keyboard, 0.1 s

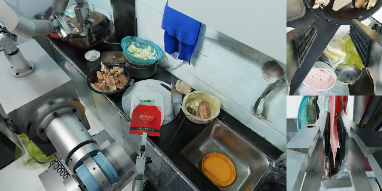R 12 931 489, 13 4 99, 0 100 -4, 8. L -315 682 981, 0 100 0, -26 0 -96, 42. Camera 979, 0 77 64, 100 -1 0

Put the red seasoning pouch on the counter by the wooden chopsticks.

R> s6 x8 L> z2
